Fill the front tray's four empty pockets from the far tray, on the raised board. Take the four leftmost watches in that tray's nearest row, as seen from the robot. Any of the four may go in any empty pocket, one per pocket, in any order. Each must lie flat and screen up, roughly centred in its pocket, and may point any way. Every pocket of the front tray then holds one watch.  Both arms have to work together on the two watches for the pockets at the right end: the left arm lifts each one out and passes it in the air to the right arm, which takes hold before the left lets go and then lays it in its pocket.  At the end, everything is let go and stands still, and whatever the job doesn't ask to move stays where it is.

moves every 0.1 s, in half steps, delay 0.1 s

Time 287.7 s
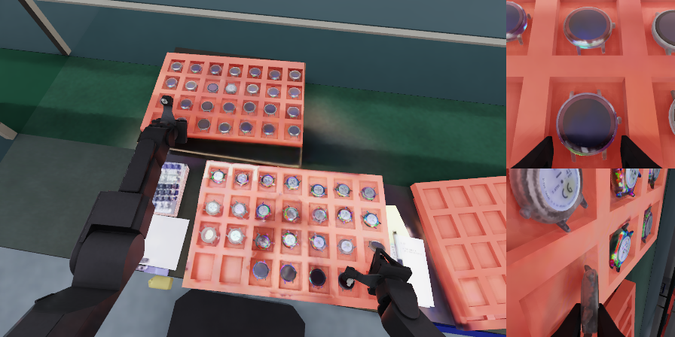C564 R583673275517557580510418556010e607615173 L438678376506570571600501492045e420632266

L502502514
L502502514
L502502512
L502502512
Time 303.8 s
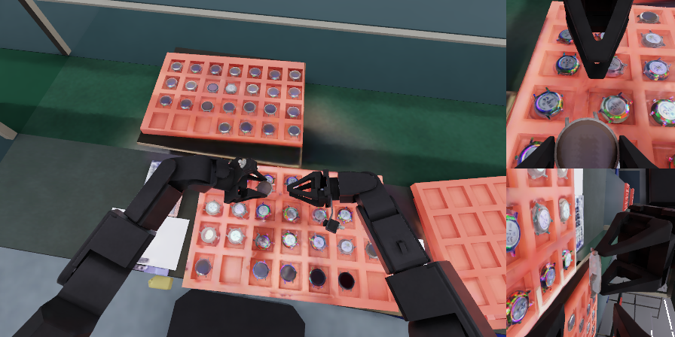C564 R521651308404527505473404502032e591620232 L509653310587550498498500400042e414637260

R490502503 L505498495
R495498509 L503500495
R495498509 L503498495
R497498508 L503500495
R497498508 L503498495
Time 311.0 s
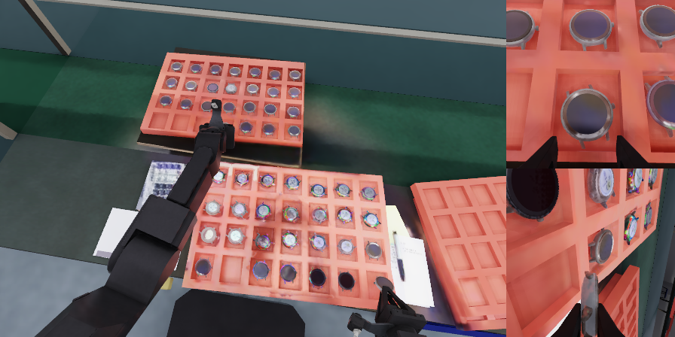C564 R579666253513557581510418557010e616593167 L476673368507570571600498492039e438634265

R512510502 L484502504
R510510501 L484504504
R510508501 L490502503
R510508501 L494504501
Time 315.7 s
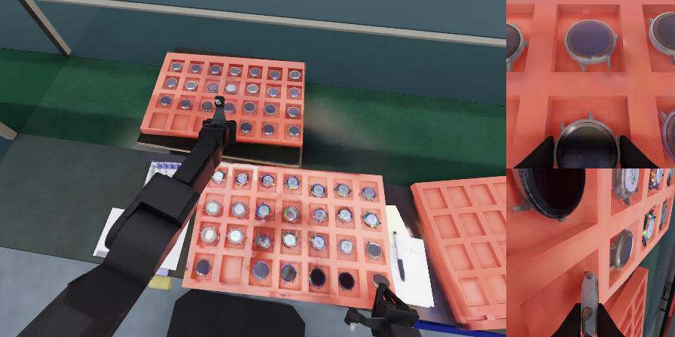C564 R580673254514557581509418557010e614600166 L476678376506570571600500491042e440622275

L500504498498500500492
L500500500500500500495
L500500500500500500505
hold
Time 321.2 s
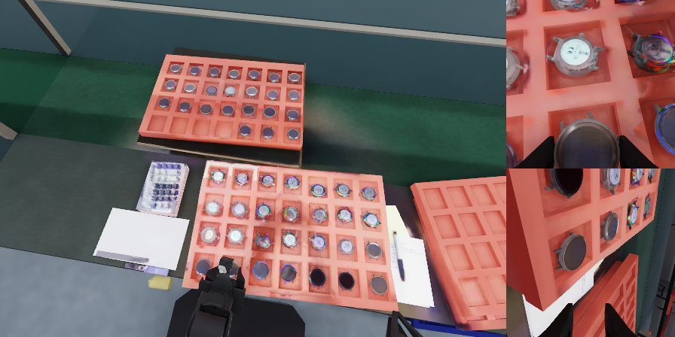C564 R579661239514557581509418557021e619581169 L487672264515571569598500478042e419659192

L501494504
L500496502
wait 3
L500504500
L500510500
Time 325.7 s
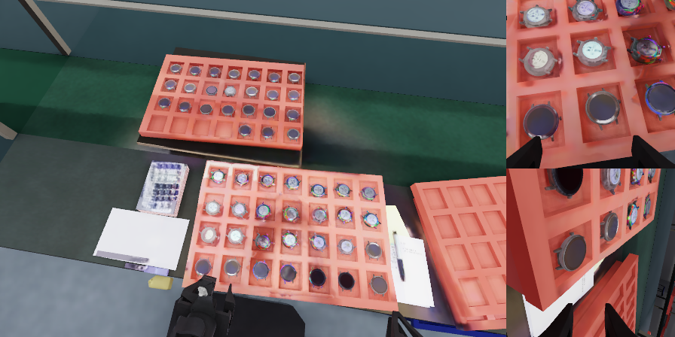C564 R579661239514557581509418557021e619581169 L480656255515571569598501478060e418657182

hold
hold
hold
hold
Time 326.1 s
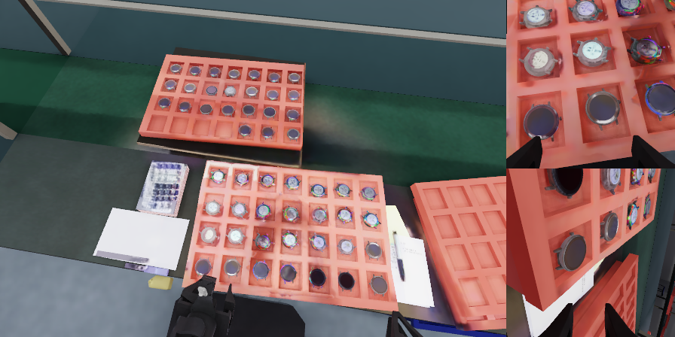C564 R579661239514557581509418557021e619581169 L480656255515571569598501478060e418657182

hold
hold
hold
hold
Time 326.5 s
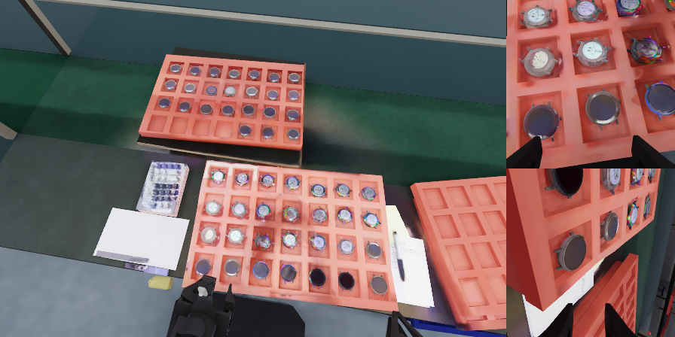C564 R579661239514557581509418557021e619581169 L480656255515571569598501478060e418657181

done
